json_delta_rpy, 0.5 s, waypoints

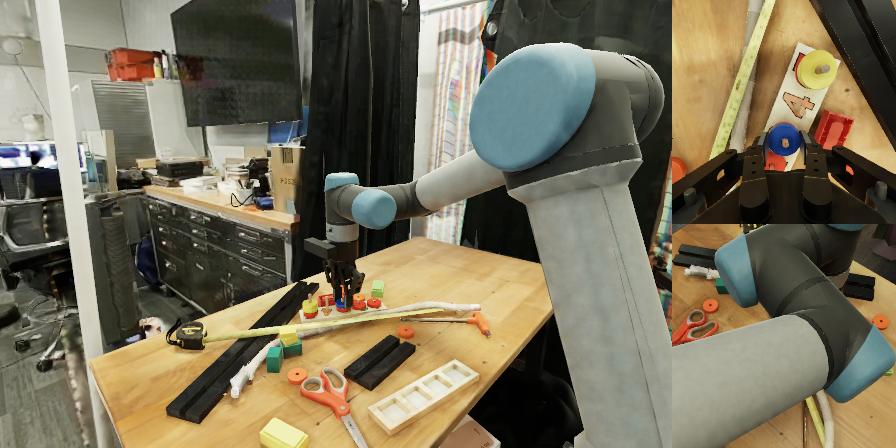R 630 -44 45, 1 0 -100, 99 -11 1, 33. Camera 80 514 437, 69 -68 -25, -70 -71 -2

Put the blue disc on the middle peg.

{"arm": {"position": {"x": 0.1, "y": -0.1, "z": 5.5}, "rotation": {"roll": 0.3, "pitch": 0.4, "yaw": 0.0}, "grip": 0.51}}
